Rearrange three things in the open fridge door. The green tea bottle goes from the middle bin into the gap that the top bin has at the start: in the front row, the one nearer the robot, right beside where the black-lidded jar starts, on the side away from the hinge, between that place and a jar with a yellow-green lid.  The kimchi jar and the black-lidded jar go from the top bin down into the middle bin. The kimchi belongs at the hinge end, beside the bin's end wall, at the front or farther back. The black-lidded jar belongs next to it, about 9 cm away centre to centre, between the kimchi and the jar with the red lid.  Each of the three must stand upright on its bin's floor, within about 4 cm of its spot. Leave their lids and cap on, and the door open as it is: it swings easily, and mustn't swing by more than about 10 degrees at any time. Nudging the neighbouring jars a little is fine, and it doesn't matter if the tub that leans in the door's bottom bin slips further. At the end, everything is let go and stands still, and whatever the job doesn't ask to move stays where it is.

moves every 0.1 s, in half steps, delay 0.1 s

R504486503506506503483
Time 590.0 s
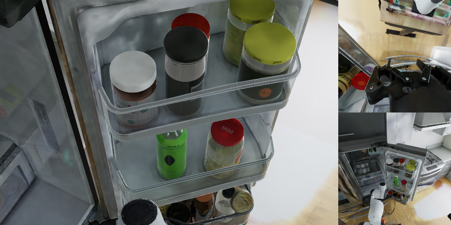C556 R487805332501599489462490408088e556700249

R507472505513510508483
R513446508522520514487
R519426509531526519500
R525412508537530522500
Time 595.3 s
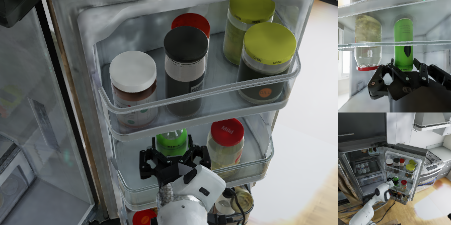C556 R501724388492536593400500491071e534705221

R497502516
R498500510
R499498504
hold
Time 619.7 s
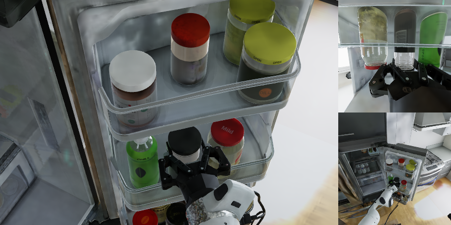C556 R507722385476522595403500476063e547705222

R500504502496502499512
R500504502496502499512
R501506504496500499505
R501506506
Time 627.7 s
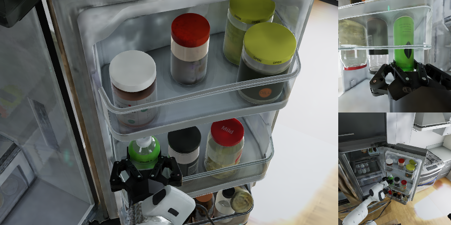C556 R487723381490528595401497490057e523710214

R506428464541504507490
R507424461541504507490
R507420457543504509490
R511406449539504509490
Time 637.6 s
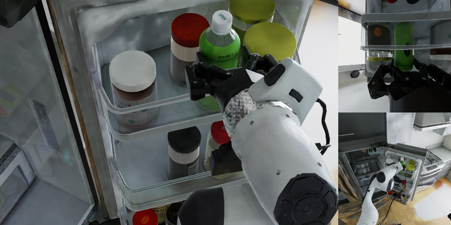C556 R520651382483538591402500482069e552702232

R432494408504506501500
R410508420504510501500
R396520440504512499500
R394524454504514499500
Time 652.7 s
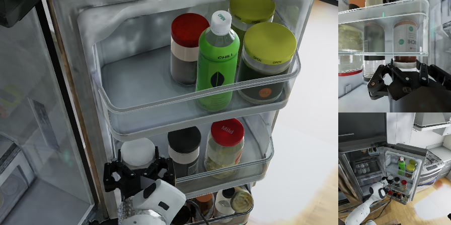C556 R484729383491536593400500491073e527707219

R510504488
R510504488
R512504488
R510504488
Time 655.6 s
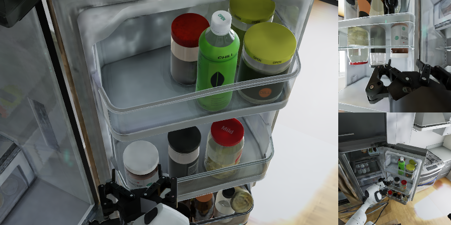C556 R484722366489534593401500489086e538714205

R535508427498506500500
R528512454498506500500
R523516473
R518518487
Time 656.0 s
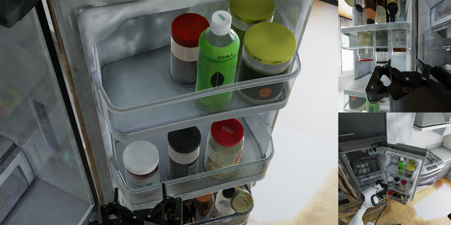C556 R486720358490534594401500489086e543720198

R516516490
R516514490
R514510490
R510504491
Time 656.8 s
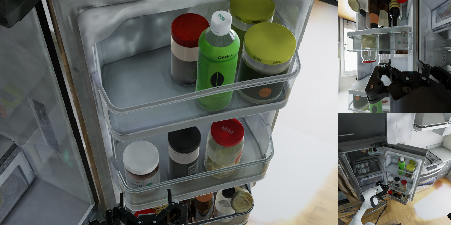C556 R489723356492535593400499491086e544722195

R497500504
hold
hold
hold
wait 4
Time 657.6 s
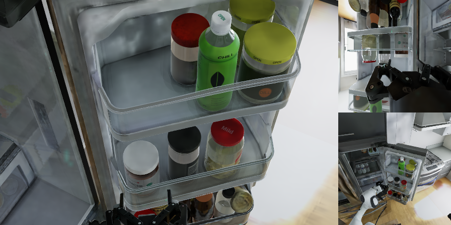C556 R489723356492535593400500491086e543722195

R498498502
R496498501
R496498501
R496496501
R498496502
R498496502
R498496502
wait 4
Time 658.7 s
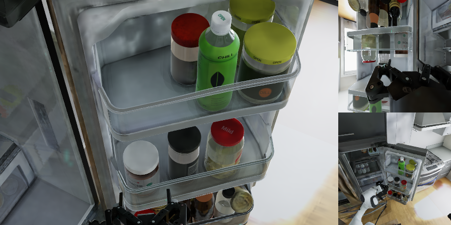C556 R488723357492535593400500491086e543722195

hold
hold
hold
hold
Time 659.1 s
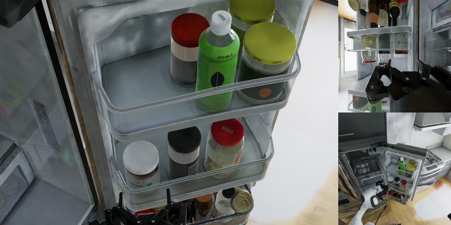C556 R488723357492535593400500491086e543722195

done
